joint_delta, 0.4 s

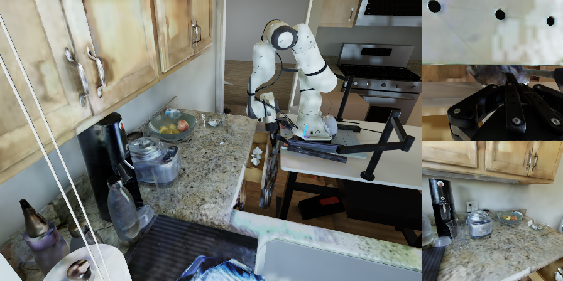R joints 25 33 -10 -161 98 157 -87, 158 23 -58, -26 21 -94, 0 98 21, 0. Camera 275 1339 751, 19 -84 -52, -98 -22 0

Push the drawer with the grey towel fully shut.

R534642533586448520630499
